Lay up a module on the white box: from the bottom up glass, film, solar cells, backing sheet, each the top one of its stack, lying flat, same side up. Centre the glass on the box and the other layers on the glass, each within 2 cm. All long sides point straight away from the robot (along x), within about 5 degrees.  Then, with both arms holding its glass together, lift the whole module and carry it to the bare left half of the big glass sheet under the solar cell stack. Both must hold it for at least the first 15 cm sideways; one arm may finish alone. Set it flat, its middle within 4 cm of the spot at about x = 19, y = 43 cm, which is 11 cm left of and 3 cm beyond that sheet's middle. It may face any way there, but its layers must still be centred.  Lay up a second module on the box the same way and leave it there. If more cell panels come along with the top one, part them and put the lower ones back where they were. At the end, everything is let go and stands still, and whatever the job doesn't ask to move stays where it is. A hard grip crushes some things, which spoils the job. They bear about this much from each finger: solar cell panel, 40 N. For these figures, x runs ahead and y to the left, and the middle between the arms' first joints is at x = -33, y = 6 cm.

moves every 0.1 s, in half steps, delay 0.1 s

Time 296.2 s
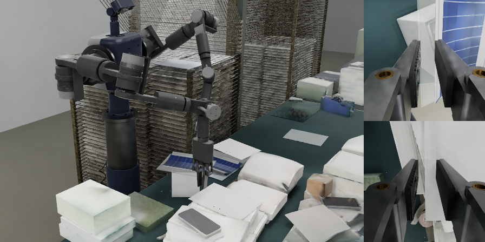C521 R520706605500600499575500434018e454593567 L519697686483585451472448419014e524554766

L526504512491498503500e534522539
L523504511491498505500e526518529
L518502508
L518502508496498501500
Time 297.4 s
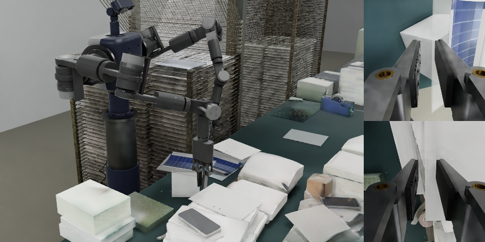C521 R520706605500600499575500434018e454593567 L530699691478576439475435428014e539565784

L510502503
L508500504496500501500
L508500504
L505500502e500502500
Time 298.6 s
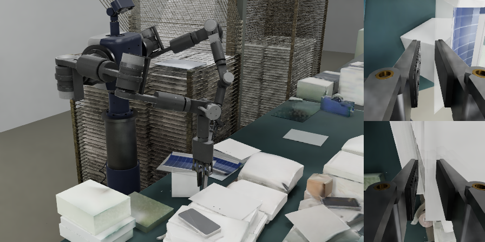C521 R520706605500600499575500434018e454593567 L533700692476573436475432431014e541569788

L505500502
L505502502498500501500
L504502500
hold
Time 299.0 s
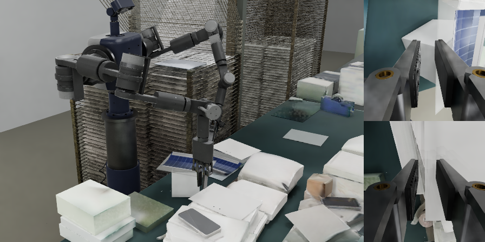C521 R520706605500600499575500434018e454593567 L534700693477572435476431432014e542570790

hold
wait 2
R502504499
R502506499
R502506499
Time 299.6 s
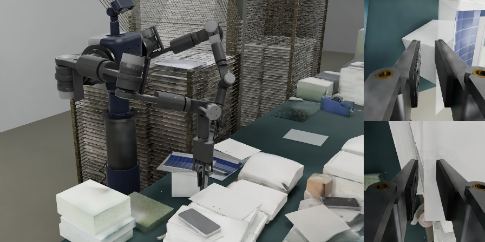C521 R521706604500600499575500434018e454593567 L534700693477572435476431432014e542570790

R500506500
R500506500
R500506500
R502506499
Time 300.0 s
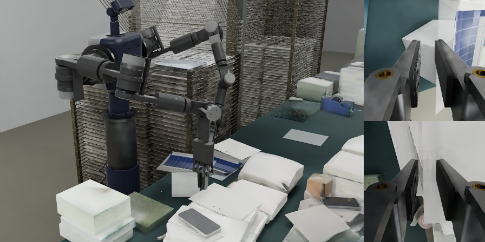C521 R521707604500600500575500434018e454594567 L534700693477572435476431432014e542570790

R502504499501498502500
R499504498
R500506500
R500506500
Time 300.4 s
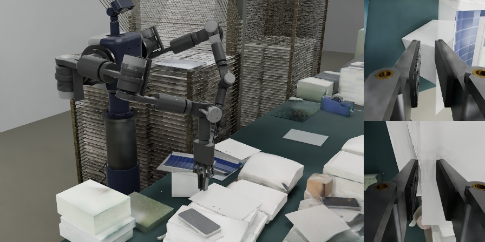C521 R521708604499600500576500435018e455595567 L535700693477572435476431432014e542570790

R500504500
R500504500
R502506499
R500504500
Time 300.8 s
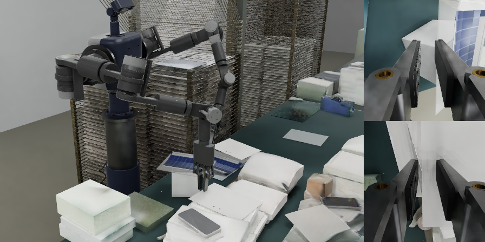C521 R521709604499600500576501434018e455595568 L535700693477572435476431432014e542570790

R500502500500500500482
R500500500500500500482
R500500500500500500491
R500500500500500500493
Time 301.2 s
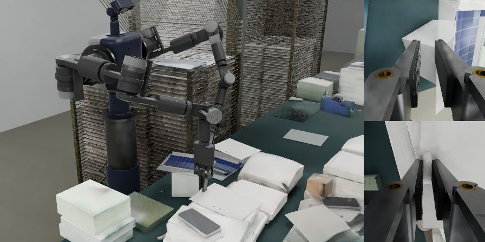C521 R521710604499600500576501434008e455595568 L535700693477572435476431432014e542570790

R500500500500500500493
R500500500500500500493
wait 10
R500490500
R500478500
R502464499
R502454499
R505438496
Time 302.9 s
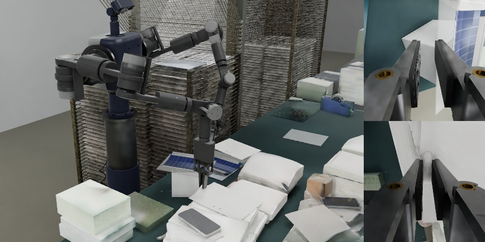C521 R521705604499600500576501435008e455593568 L535700693477572435476431432014e542570790

R509426495
R512416491
R514412491
R514412491
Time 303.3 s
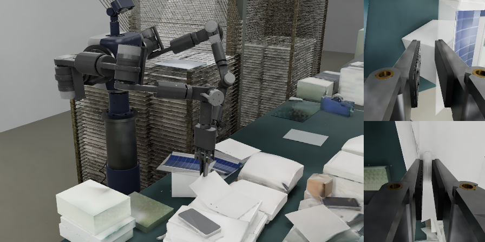C521 R522690604498600500576501435008e453585567 L535700693477572435476431432014e542570790

R512412493
R512410493
R511410494
R511410494
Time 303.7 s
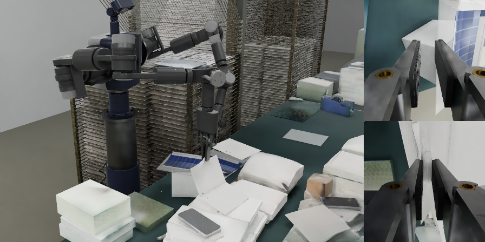C521 R523672602498600500576501435008e452577568 L535700693477572435476431432014e542570790

R511410494
R514418503501498497493
R515424512
R517438523499494498493e511464530
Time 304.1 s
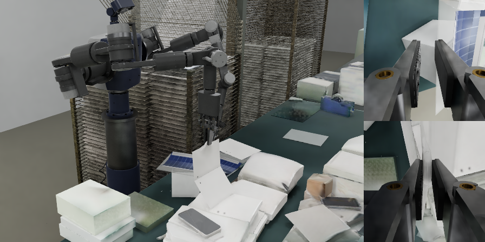C521 R525655601499600500576501435008e451569570 L535700693477572435476431432014e542570790

R521446535499492498493
R518466532500492500493
R515482529500494500493
R512490527500494500493
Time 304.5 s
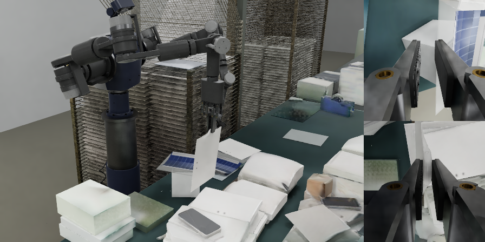C521 R528646607499600500579501439008e454564576 L535700693477572435476431432014e542570790

R510490528500494500493
R510490526500494500493
R512492526
R512496527499494498493
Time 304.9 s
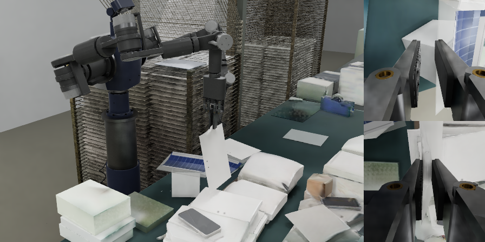C521 R530644612499600500582501442008e457564580 L535700693477572435476431432014e542570790

R510498528499494498493
R510498528500494500493
R510498528500494500493
R511500530500494500493
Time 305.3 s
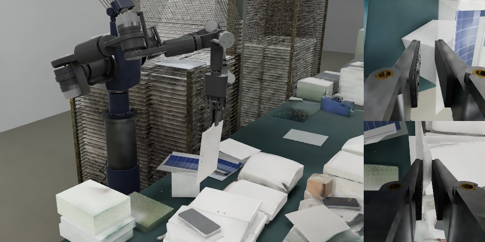C521 R533643618500600500584500446008e460563583 L535700693477572435476431432014e542570790

R508500521
R508500521500496500493
R509500524500494500493
R510500528500494500493
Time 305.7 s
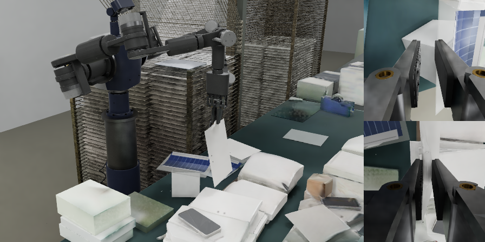C521 R535643622500600500586500449008e462563587 L535700693477572435476431432014e542570790

R510500528500494500493
R510500528500494500493
R510500528500494500493
R508498521
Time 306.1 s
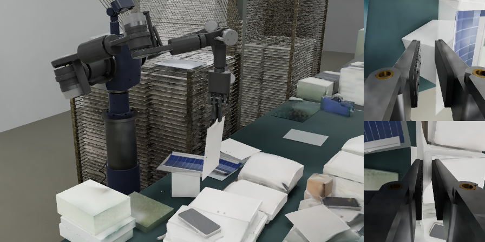C521 R537643628500600500588500452008e465564591 L534700693477572435476431432014e542570790

R508500521500496500493
R510500526500494500493
R511500530500494500493
R510500528500494500493
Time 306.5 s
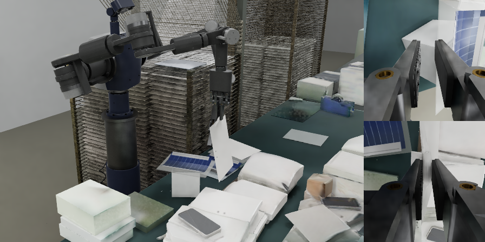C521 R539643632500600500590500455008e467564595 L534700693477572435476431432014e542570790

R510500526500494500493
R509500524500494500493
R508500523
R503500514
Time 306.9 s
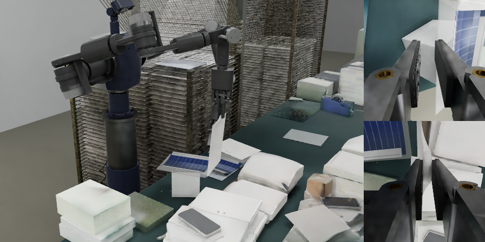C521 R541643637500600500591500459008e469564600 L534700693477572435476431432014e542570790

R502500512500498500493
R506500515500496500493
R506500517
R506500515501496502493
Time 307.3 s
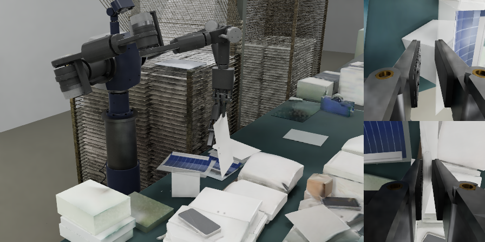C521 R542642640500600500592500461008e470564603 L534700693477572435476431432014e542570790

R505500513
R505500513
R504500511500498500493
R503500509
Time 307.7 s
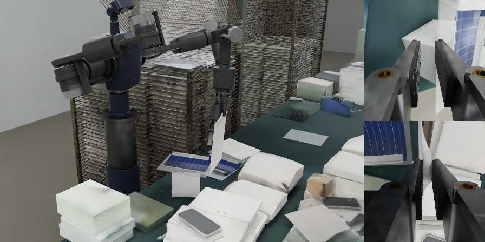C521 R543642643500600500593500462008e471565606 L534700693477572435476431432014e542570790

R503500509
R503500508500498500493
R501500508
R500500506
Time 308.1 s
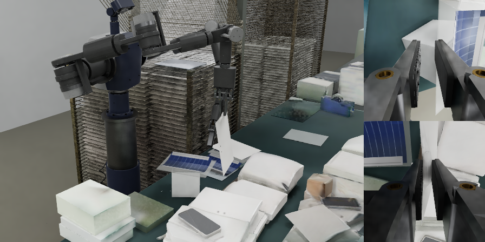C521 R543642644500600500593500463008e472565608 L534700693477572435476431432014e542570790

R502500506500498500493
R502500506
R502500506
R502500506
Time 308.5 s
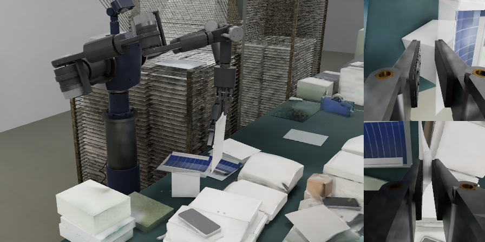C521 R544642645500600500593500464008e472565609 L534700693477572435476431432014e542570790

R502502506
R502502506500498500493
R502500506
R501500504
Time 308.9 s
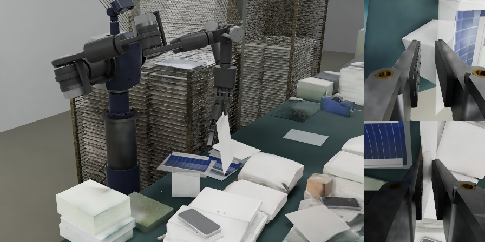C521 R544642646500600500594500465008e473565610 L534700693477572435476431432014e542570790

R501500504
R501500504500498500493
R500500506
hold
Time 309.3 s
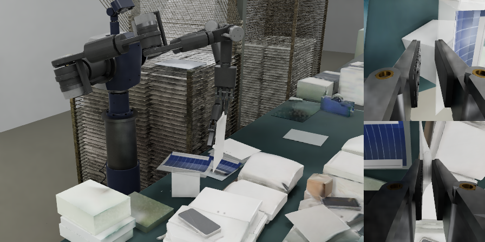C521 R544642647500600500594500466008e473565611 L534700693477572435476431432014e542570790

hold
hold
hold
hold
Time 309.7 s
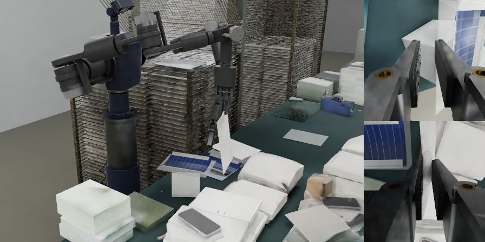C521 R544642647500600500594500466008e473565611 L534700693477572435476431432014e542570790

hold
hold
hold
hold
